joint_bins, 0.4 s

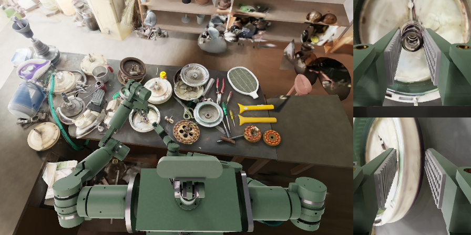R joints 135 -126 8 41 -3 -56 -41, 500 182 48, 66 36 -65, -43 -53 -73, 30. L joints -136 -101 121 -70 -13 109 -25, 563 260 87, 10 -1 -100, -17 -98 -1, 23. Camera -94 17 1238, 48 3 -88, 1 -100 -2

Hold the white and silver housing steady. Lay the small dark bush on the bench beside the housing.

128 128 127 128 129 128 128 80 128 128 128 128 128 128 128 55
